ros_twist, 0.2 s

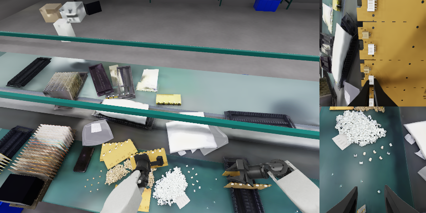R 409 -271 173, 12 74 -66, 99 -16 1, 35. L 528 148 130, 80 -1 -60, -59 -20 -78, 6. Base. Camera 158 60 965, 66 0 -76, 0 -100 0

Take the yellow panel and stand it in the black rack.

right_twist: {linear: {x: 0.027, y: 0.127, z: -0.003}, angular: {x: 0.02, y: 0.00, z: -0.07}}
right_gripper: {position: 0.040}
left_twist: {linear: {x: -0.065, y: -0.192, z: 0.086}, angular: {x: 0.16, y: -0.83, z: -0.37}}
left_gripper: {position: 0.000}
cmd_vel: {linear: {x: 0.000, y: 0.000}, angular: {z: 0.00}}
